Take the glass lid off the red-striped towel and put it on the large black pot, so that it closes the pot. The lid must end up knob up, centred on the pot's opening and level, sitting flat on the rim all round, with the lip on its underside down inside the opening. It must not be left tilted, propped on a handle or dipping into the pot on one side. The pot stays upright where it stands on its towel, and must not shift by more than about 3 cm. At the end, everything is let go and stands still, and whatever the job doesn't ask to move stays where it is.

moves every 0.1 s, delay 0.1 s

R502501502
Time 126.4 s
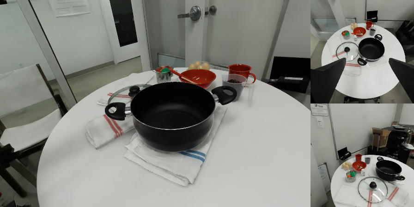C533 R449483319559565547563499423087

R506504508
R512505516500499501500
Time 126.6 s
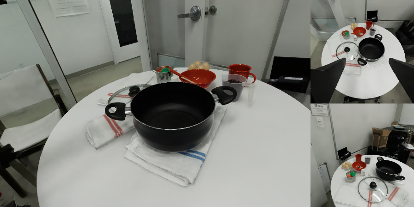C533 R449483320559566547563499423087

R517508526
R522513533499499501500
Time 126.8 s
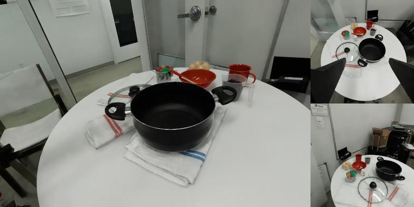C533 R452485324558566547564499423087

R525520542
R527526547499498501500
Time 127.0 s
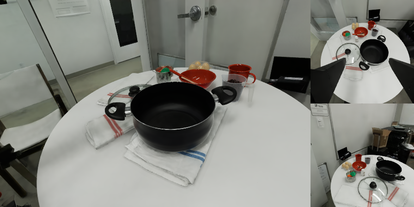C533 R456488331557567547565499424087

R527534551499497502500
R526541555499497502500
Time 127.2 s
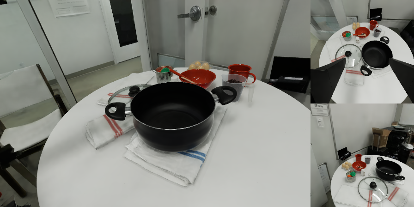C533 R462494341556568547566499425087

R523548557
R519555558499498501500
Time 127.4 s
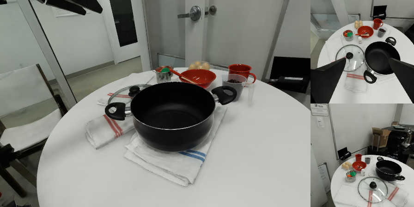C533 R467504352554569548567499426087

R515560555499497502500
R511564552499497502500
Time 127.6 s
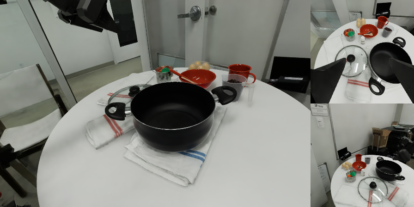C533 R470516363552570548568499427087

R506567549499498501500
R502567542499498501500
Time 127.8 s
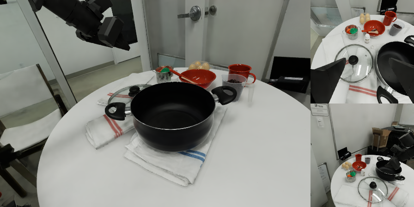C533 R472530373550572548570499428087

R497565537
R496559530499498501500
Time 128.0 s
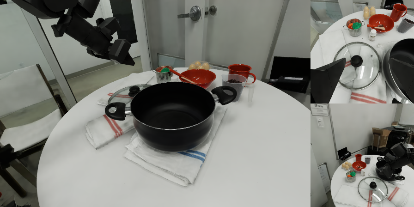C533 R471544380549572548571499429087

R495553523
R494543517499499501500
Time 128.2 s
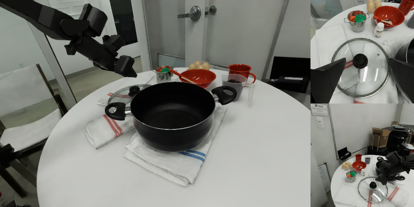C533 R470556386548573548572499430087

R494532512
R497518507
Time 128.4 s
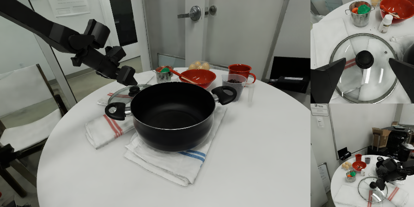C533 R468564388547574548572499431087

R499507503
hold
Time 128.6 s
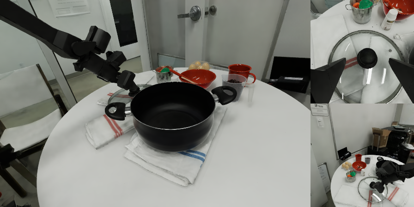C533 R468568389547574548572499431087

hold
hold
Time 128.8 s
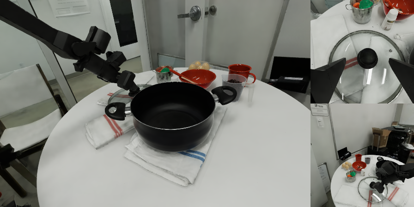C533 R468568390547574548572499431087

hold
R501503502
R503506503
R503507503
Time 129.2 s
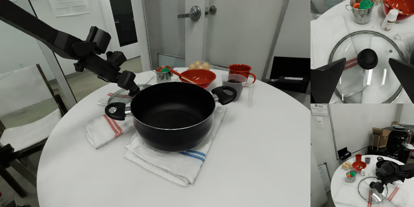C533 R468568390547574548572499431087

R503506503500499500489
R502506503500499500489
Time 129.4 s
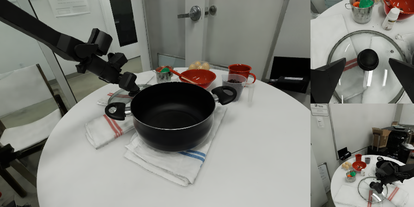C533 R469570391548574548572499431082

R501506503
R501506503
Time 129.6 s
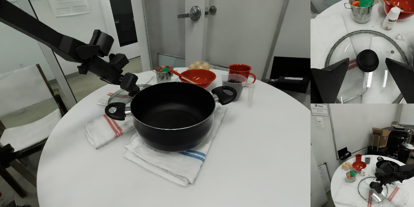C533 R469571391547574548572499431075

R502504502
R502504502500500500490
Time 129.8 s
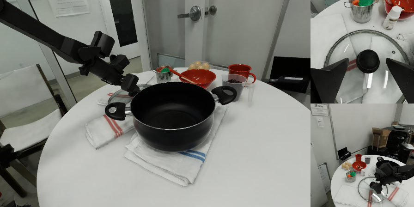C533 R470572392547574548572499431076

R501505502500500500490
R501504502
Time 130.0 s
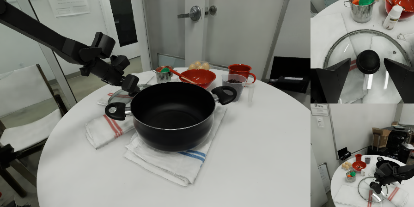C533 R470572392547574548572499431065

R502505500
R501504502
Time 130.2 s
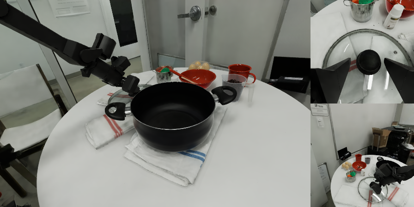C533 R470573392547574548572499431066

R502504501
R501505502500500500492
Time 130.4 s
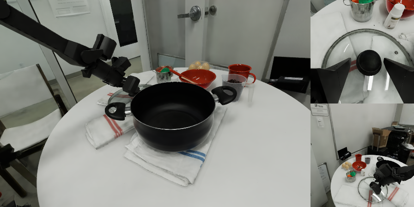C533 R470574393547574548572499431065

R501505502500500500492
R501504502
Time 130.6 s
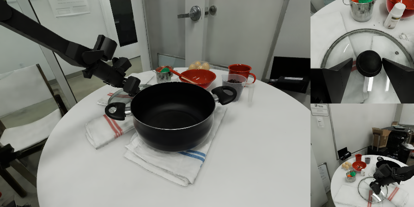C533 R471575393548573548572499430057

R501504502
R500503501500500500460
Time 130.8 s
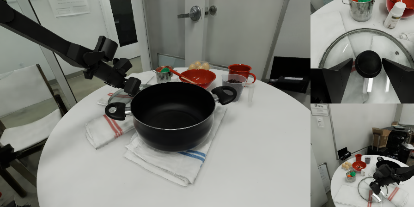C533 R471576393548573548572499430058

R500501500500500501460
R499500500499500501460
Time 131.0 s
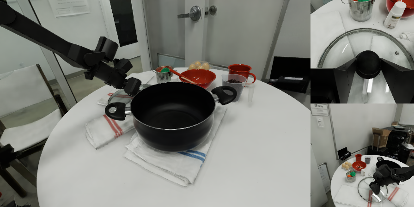C533 R471576393548573548572499430043

R500500500500500500460
R500501500500500500460
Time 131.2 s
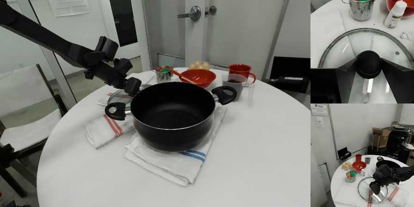C533 R471576393548574548572499430041

R500502500500499500460
hold
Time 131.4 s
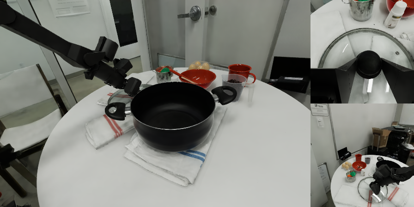C533 R471576393548574548572499430041

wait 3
R499493502
R498475507
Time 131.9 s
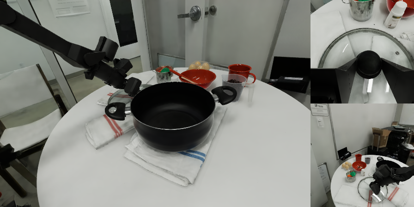C533 R471576393548574548572499431041

R497453513
R494433516
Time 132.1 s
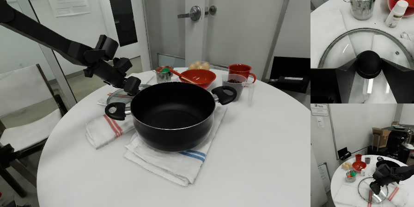C533 R470573394546576546572498431041

R493422515
R492431509
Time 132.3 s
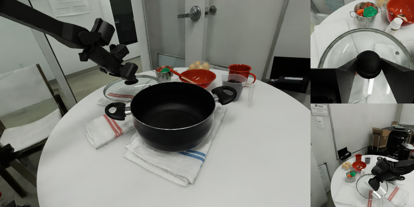C533 R469560398546575547573498431041

R494456504
R497479502
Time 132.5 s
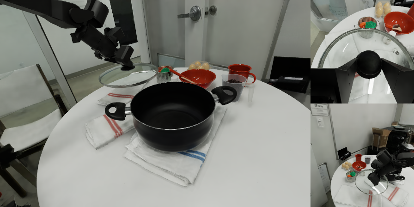C533 R468548400546575548573498432041

R501492501
R502495501
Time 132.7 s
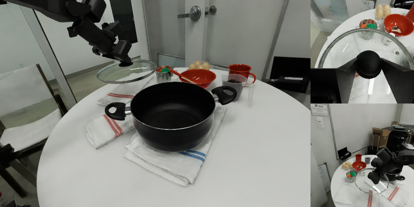C533 R467546400546575547573498432041

R501495501
R501494501
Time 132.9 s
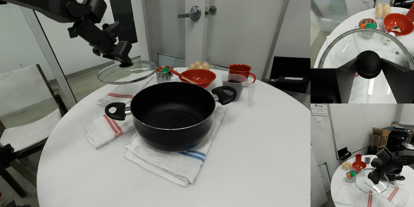C533 R467546400546575547573498431041

R501495501
R501494501
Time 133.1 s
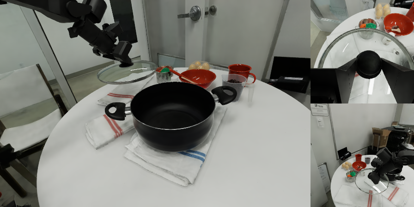C533 R467546400546575547573498431041

R500496501
hold
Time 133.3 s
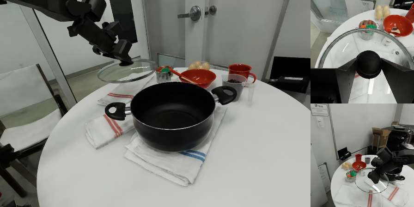C533 R468545400547575548573498431041

hold
hold
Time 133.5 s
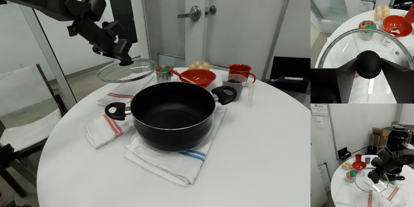C533 R468545400547574548573498431041

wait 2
R508500493500501500490
R528500475500504500490
R550500451499507500490
